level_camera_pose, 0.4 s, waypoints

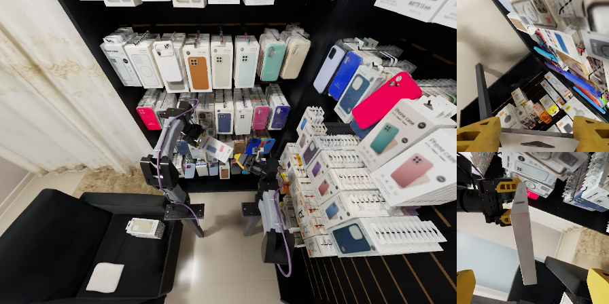R 58 648 450, -87 -2 50, 18 93 34, 79. L -145 624 558, 32 91 27, 47 -39 79, 49. Camera 1181, 1 80 61, 100 -2 0
R514662363413498550518593534079 L464656390532591527547461579049

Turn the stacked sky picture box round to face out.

R514660361413496548517591537078 L464657388531593521545466582043
